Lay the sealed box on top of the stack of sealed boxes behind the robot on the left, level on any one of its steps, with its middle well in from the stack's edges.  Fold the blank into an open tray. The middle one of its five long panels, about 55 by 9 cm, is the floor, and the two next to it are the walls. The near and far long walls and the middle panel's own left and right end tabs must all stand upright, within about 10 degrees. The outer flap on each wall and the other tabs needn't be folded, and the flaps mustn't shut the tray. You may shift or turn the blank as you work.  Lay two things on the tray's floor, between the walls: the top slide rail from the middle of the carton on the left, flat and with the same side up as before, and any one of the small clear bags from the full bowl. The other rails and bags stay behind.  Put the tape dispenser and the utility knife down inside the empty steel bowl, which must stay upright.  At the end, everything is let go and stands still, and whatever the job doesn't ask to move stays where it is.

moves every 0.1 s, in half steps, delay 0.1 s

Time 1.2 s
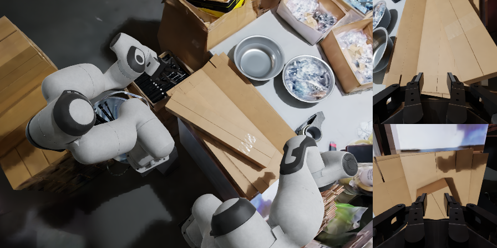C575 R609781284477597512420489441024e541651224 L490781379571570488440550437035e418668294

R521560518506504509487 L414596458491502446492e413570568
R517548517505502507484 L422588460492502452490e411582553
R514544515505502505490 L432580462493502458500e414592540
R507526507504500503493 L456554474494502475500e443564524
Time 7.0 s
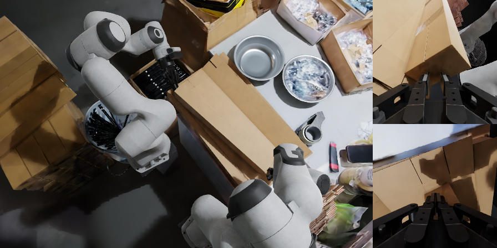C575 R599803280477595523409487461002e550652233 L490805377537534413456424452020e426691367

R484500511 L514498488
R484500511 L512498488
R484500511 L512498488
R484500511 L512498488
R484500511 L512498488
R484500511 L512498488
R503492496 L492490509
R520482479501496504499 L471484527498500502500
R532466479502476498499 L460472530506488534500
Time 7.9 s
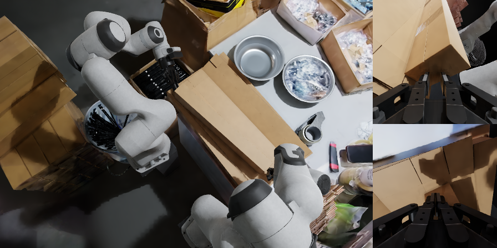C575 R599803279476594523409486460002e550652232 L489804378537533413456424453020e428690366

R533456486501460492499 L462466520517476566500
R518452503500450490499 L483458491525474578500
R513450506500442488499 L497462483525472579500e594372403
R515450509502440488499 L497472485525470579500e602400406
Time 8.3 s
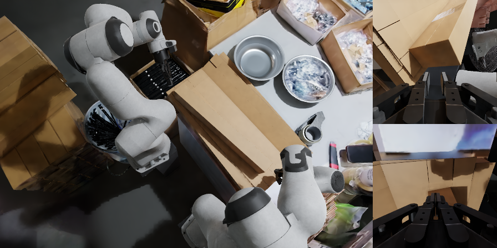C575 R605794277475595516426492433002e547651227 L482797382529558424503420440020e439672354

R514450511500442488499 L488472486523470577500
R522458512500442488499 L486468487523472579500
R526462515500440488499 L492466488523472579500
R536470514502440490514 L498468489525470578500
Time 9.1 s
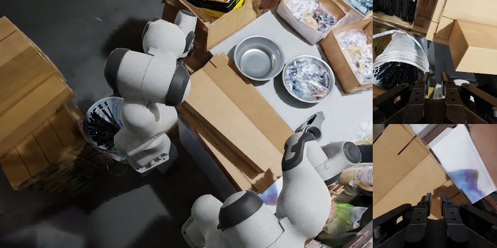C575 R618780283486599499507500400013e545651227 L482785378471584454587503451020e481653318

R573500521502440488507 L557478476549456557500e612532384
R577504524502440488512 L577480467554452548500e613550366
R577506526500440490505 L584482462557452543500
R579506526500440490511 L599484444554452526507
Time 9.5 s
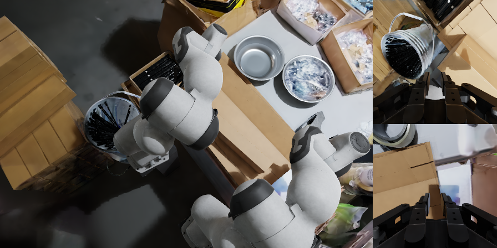C575 R633779288496600496550498413022e552653234 L495780372451582472587550493020e500660295

R579506526502440488507 L603488433550448515507
R579506526502440488511 L599494420540452493523
R577506524502440490507 L595498411534460480518
R579506526502440490511 L584500403527466464531e425550373
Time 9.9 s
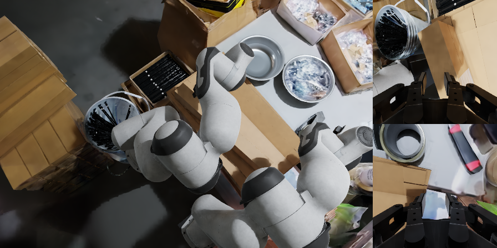C575 R649780293506600496583493444036e560656241 L517779358455588483578548541034e502671270

R577506526502442490507 L580502402525470460523e407562374
R571506525502446490510 L580504404524470457530
R567506526503448492506 L580506404523470459521
R555504522503456494507 L564504426518476467521
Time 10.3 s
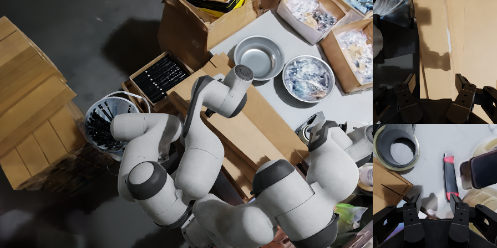C575 R664781298515599501598486484049e567660245 L536779338485599493574516565068e483682247

R546506516503466494500 L546504445515484474512
R522504512503482496500 L522504479506490487509e470536474
R507502507 L504502499e498520487
L497500508
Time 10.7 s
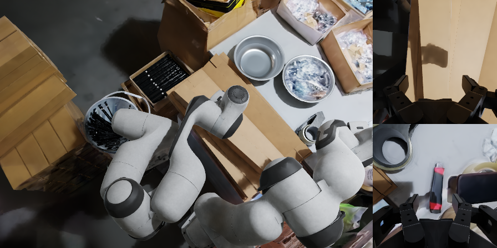C575 R671781300517598505598483503054e571663247 L544779328501600500569500573085e468691238

L501500504
hold
hold
hold
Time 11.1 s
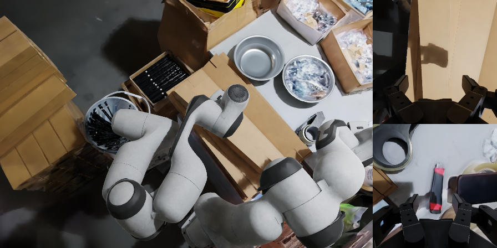C575 R671781300517598505598483503054e571663247 L544779329500600500569500573085e469691238

hold
hold
L503522496
L507544493
L509572494500498500495
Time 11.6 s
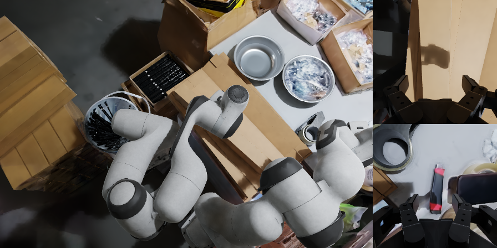C575 R671781300517598506598483503054e572663247 L544782328500600500568500573085e470691238

L509582497500498500495
L504570503500498500492
L503550505
L506520501500502500460
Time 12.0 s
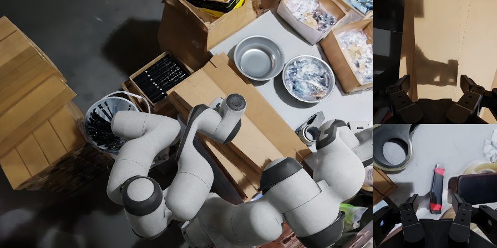C575 R671781300517598506598483503054e572663247 L545796327500600500567500574077e476690239

L504506501500502500460
L502498500500500500460e499506496
L500498502500500500460e499508496
L498500500500500500460
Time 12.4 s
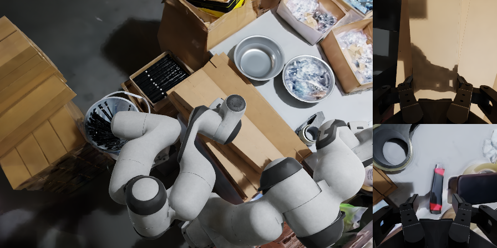C575 R671781300517598506598483503054e572663247 L546798327500600500568500574057e478690239

L498500500500500500460
L498500500500500500460
hold
hold
hold
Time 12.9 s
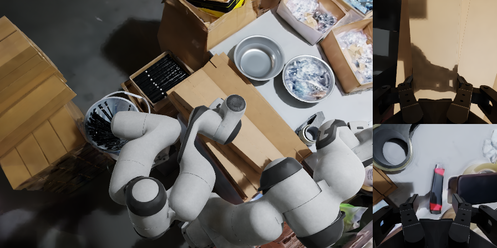C575 R671781300517598506598483503054e572663247 L546798327500600500568500574057e478691239

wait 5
L501468504500502500490
L501434508500504500490
L510382514502506498490
L516356515502508498490
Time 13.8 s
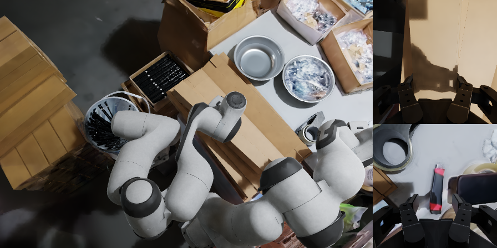C575 R671781300517598506598483503054e572663247 L544791328499600499569501572057e475691238

L504352525
L493356539
L465382569502494498490
L444400588502488498490
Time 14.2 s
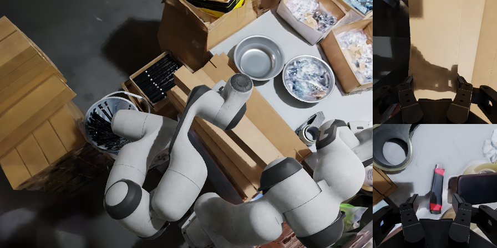C575 R671781300517598506598483503054e572663247 L542764333499600499571501571057e471690238

L423438604502482498490
L418458607502478498490e580490520
L418472607502478498490e590484530
L418470609502478500490
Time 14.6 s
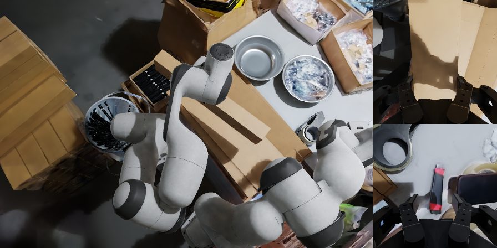C575 R671781300517598506598483503054e572663247 L526754353500600499560501580057e481687242

L417468613502478500490
L419468614502478498490
L412468608504476499490e577458583
L405468603506476501490e574468586
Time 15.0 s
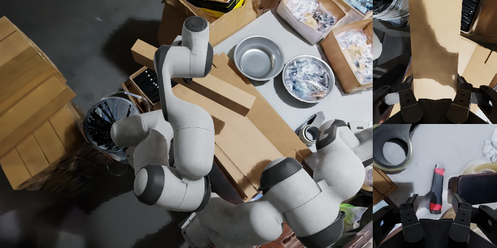C575 R671781300517598506598483503054e572663247 L507752374501600498545501589057e497679255

L394470593508476503490
L391472586508474501490
L380474570510472500490
L372474559512472502490e530480572
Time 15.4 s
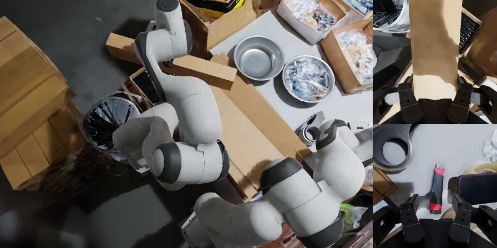C575 R671781300517598506598483503054e572663247 L484749390501600501526499597057e508673271

L367476539513474504490e532492560
L365478529514474502490
L364478513516474503490
L360480502516474503490
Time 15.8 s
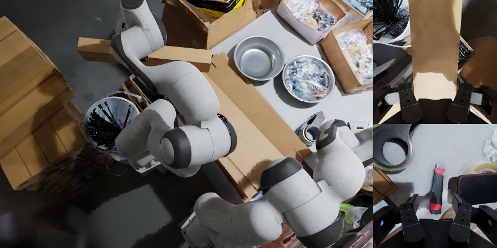C575 R671781300517598506598483503054e572663247 L456748395499600508505492600057e513670284

L360482489515474505490e519498552
L363482484517474505490e522500561
L359482481519476505490
L361480480519476505490
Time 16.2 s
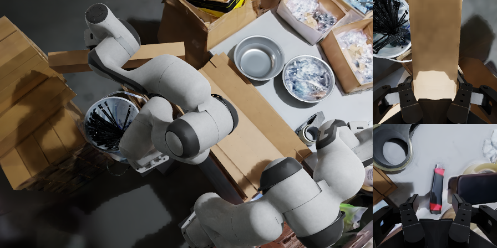C575 R671781300517598506598483503054e572663247 L428747390495598517486483597057e514668294

L362484478519476505490e479476571
L358484475519476507490e477478583
L359486469521476510490
L362488467523478510490
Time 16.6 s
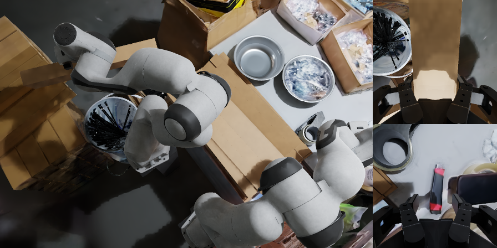C575 R671781300517598506598483503054e572663247 L401748382489596527469471591057e510663307

L365494460526480515490e441470546
L363496449529480517490e440474550
L369500438531480520490
L373504439531482522490
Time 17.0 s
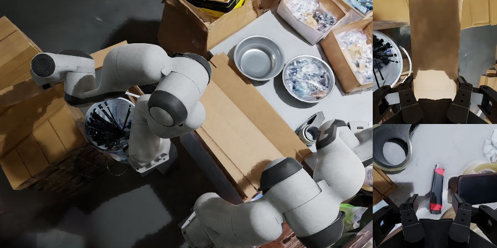C575 R671781300517598506598483503054e572663247 L376751371477588541459453578057e497657316

L374508431534482524490e398470502
L377508425536482529490e397478508
L380508418537484531490
L381514414537486531490
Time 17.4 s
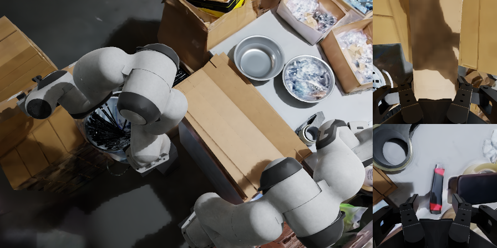C575 R671781300517598506598483503054e572663247 L354757355460573555459431560057e476652316

L380516410537486531490
L382512408537484533490e373510470
L387522415537484533490
L392538424538488535490
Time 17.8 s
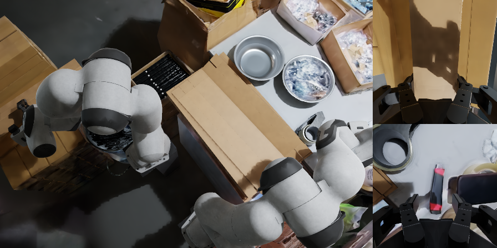C575 R671781300517598506598483503054e572663247 L333763336441547566469412536057e450653308

L401568442540492538490
L407582451541492542490
L431570467533494534490e387616360
L445550478526496527490e431608374
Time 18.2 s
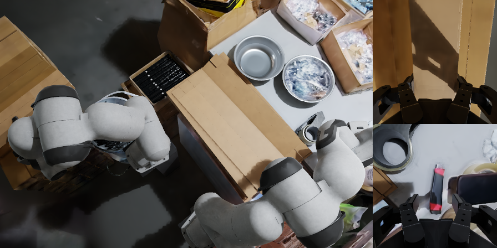C575 R671781300517598506598483503054e572663247 L316781325430513570491401508057e420668290

L466502486513500517490
L481486493505500509490
L493480505
L491476503
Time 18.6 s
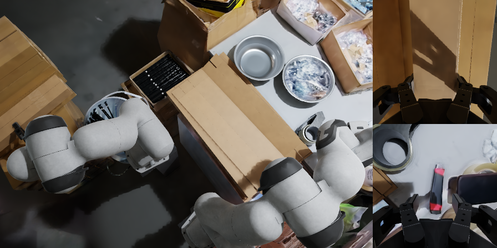C575 R671781300517598506598483503054e572663247 L312787324429502571499400501057e412681275

L490484490
L490484490
L492486497
L495492503
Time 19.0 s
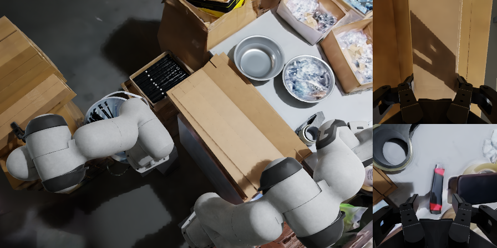C575 R671781300517598506598483503054e572663247 L311785323429500570500400501057e412680276

hold
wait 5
L488520512
L475542524
L468556531e468564462
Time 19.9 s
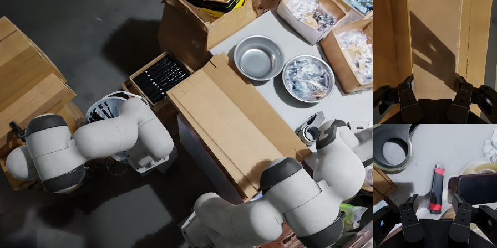C575 R671781300517598506598483503054e572663247 L310786324429500570500400500057e412681275

L473552528e476566453
L484528507
L494516499500502500490
L501516506e500522476
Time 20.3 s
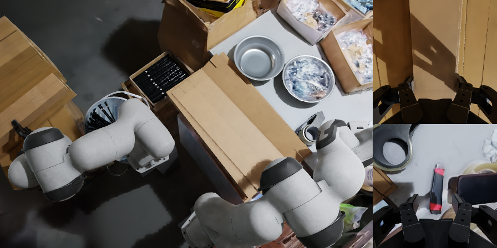C575 R671781300517598506598483503054e572663247 L305795328428500570500400500057e407692269

L500516510e501528470
L500512502502500502514
L503508496500500502513
L504508501498502500513
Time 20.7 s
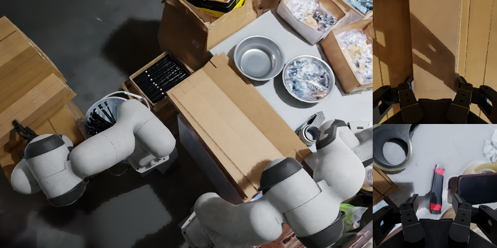C575 R671781300517598506598483503054e572663247 L305796329429499570501400499060e407695265

L504512501496502497508
L508520501
L508520501
L506514503
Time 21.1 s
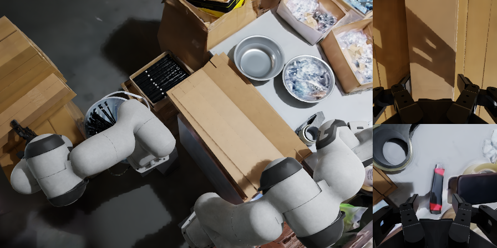C575 R671781300517598506598483503054e572663247 L305796329429499571501400499070e407695265

L502510502
L500506500
L500504500
hold
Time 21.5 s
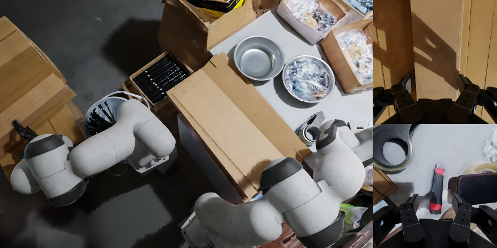C575 R671781300517598506598483503054e572663247 L305797329430500571500400500070e407695265

L520502479
L541502461
L542494459502498500470
L529490475502500500470e530494469
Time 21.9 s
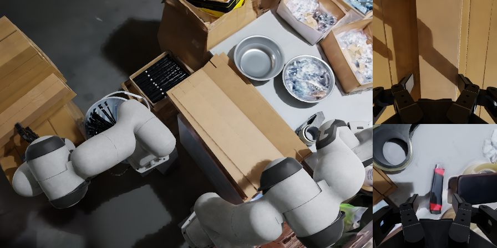C575 R671781300517598506598483503054e572663247 L309798324429500571500400500068e409694264

L504490503500500500463e516504480
L495494507500500500472
L488498512500500500482
L480500521500500500491
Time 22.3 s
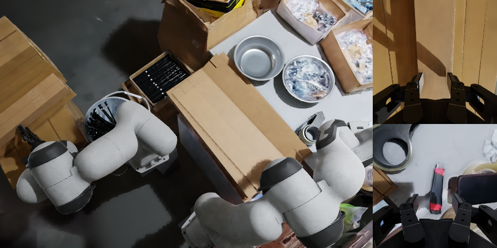C575 R671781300517598506598483503054e572663247 L311796323430500571500400500035e412694260

L473500524
L473500528
L475502526e490516500
L475502524e490516498
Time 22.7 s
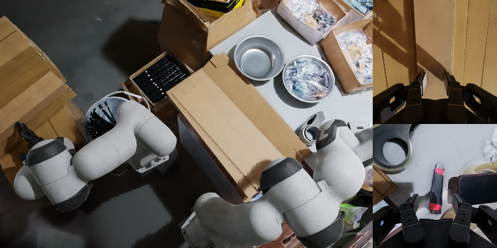C575 R671781300517598506598483503054e572663247 L307796327430500571500400500030e410695262

L485502514
L495502505
hold
hold
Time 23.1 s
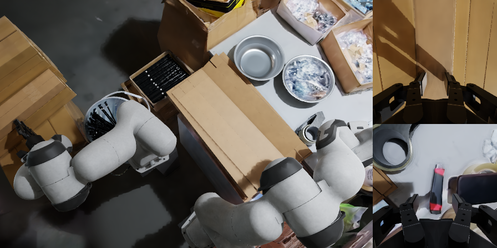C575 R671781300517598506598483503054e572663247 L305796329430500571500400500030e409697261

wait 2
L522492481
L544486459
L588470487474522508500
L612458532451544514500
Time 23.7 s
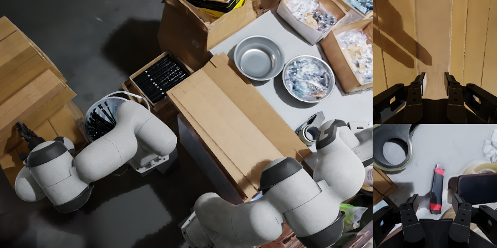C575 R671781300517598506598483503054e572663247 L310795326431502572501400504030e412692263

L611454583435558513500
L603456595432558514500e554380609
L603464593432558514500e565398615
L607466584432558514500
